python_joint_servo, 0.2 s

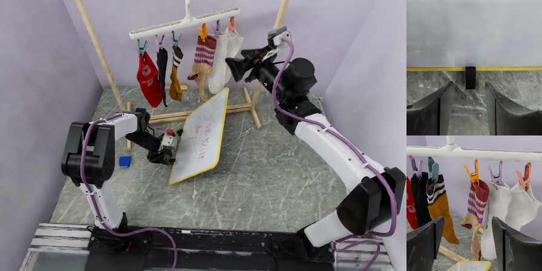R joints 25 91 82 23 -16 5, 442 -44 433, 72 65 24, 67 -75 0, 61. L joints -4 108 67 -53 49 95, 305 177 42, -10 -76 -65, -99 13 0, 39. Camera -126 46 831, 57 0 -82, 4 -100 3
right.servo_j([0.433, 1.582, 1.434, 0.407, -0.287, 0.079])
right.gripper.move(0.061)
left.servo_j([-0.072, 1.881, 1.161, -0.921, 0.857, 1.656])
left.gripper.move(0.039)

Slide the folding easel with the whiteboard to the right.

left.servo_j([-0.080, 1.898, 1.137, -0.872, 0.861, 1.635])
left.gripper.move(0.040)
